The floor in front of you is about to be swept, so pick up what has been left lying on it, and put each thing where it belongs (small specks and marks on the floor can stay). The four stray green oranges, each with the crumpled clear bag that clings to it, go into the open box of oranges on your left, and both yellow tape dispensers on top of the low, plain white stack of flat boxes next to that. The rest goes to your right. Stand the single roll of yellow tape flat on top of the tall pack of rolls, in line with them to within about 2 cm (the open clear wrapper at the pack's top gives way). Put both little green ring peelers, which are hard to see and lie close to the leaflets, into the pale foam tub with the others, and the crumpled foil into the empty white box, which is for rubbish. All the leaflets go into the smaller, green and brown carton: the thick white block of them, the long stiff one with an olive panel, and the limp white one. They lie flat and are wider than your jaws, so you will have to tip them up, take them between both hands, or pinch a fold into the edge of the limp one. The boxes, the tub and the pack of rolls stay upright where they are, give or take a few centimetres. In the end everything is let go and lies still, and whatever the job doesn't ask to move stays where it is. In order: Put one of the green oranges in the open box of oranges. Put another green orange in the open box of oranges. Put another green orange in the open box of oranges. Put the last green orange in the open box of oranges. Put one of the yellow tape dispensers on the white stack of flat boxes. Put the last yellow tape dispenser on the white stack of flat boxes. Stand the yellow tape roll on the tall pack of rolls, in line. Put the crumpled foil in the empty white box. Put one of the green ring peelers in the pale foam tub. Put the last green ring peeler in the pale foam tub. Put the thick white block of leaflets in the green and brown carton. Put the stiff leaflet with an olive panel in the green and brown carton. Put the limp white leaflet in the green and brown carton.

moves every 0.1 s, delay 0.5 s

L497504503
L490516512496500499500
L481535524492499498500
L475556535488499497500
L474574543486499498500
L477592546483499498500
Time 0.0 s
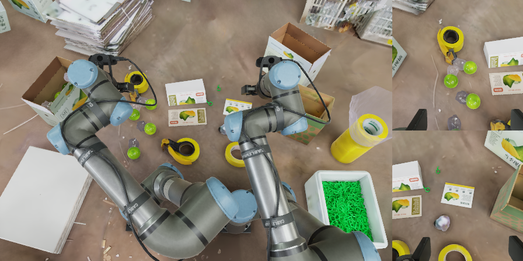C562 R554713403502589545600499498087 L422713407503588548600497499088

L484606545482499500500
L492613539482500501500
L501614532483500502500
L507607522484500502500
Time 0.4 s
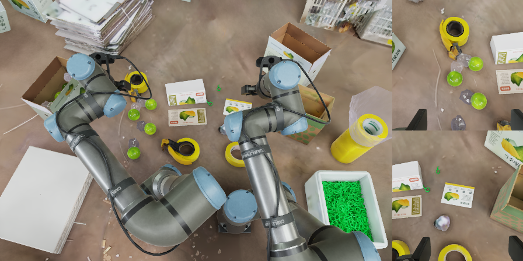C562 R554713403502589545600499498087 L415730418505593536600495500088

L511595513486500503500
L511574506489501503500
L508547503493501502500
L503521501497500501500
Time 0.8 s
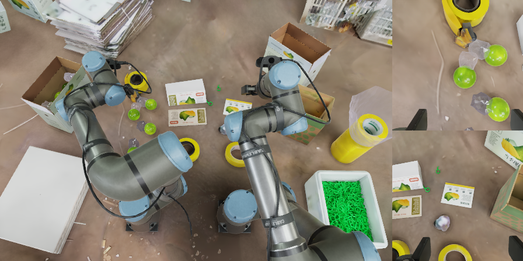C562 R554713403502589545600499498087 L411769433504599515600496501088

L500506500
hold
hold
hold
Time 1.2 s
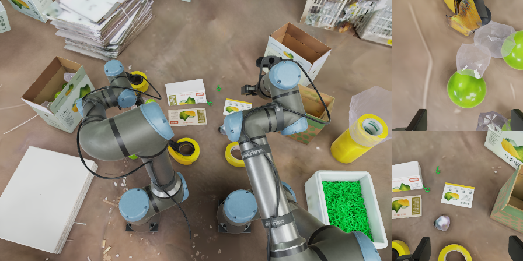C562 R554713403502589545600499498087 L415798437501600500600499501088

L500506501500500500493
L500511503500500500493
L500516503500500500493
L500516503
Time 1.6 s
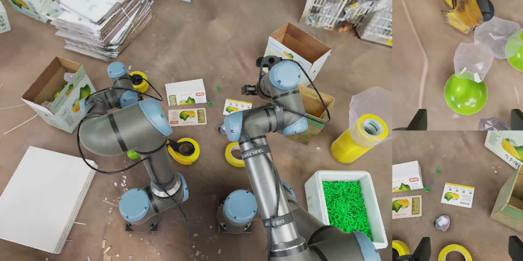C562 R554713403502589545600499498087 L415799437500600500600500502088

L500517502
L500516501
L500517500
L500516500
L500516500
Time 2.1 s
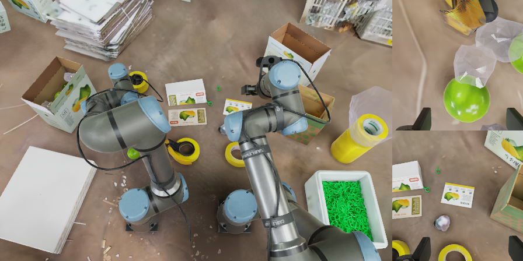C562 R554713403502589545600499498087 L414804438500600500600500502080

L500514500
L500513500
L500512500
L501508500
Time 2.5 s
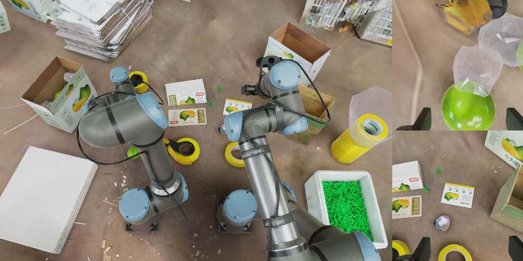C562 R554713403502589545600499498087 L414810438500600500600500502080

L501504500
hold
hold
hold
